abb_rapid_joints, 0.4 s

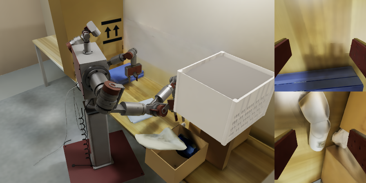R joints 156 -98 -121 -42 -4 115 -4, 570 -267 88, 0 -49 -87, 35 -81 46, 60. L joints -113 -77 127 -113 -27 124 34, 440 355 104, -1 3 -100, -99 -14 1, 69. Camera -259 -1452 1308, 31 76 -56, 93 -38 0
T_ROB_R: MoveAbsJ [155.5,-97.9,-120.9,-41.9,-3.5,115.1,-3.6], vmax, fine, tool0;
T_ROB_R: g_MoveTo 59.8;
T_ROB_L: MoveAbsJ [-113.1,-77.3,127.3,-113.4,-27.2,123.9,34.0], vmax, fine, tool0;
T_ROB_L: g_MoveTo 69.3;

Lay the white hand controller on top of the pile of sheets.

T_ROB_R: MoveAbsJ [153.1,-96.6,-121.6,-40.4,-3.3,111.1,-4.8], vmax, fine, tool0;
T_ROB_R: g_MoveTo 58.0;
T_ROB_L: g_MoveTo 69.9;
